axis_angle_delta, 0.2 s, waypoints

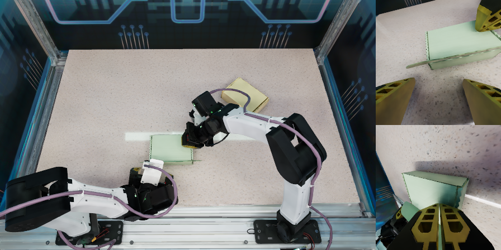R 283 8 52, -2 58 -82, 2 -82 -58, 0. L 184 118 34, 82 -6 -58, -16 -98 -13, 85. Camera -163 7 951, 50 -1 -86, -1 -100 0

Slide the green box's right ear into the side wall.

right position: -0.1 -0.1 -0.4; rotation: -0.77 0.53 -0.35 1.2
left position: 0.3 1.4 0.0; rotation: 0.35 0.09 -0.93 7.9; gripper: 8.5
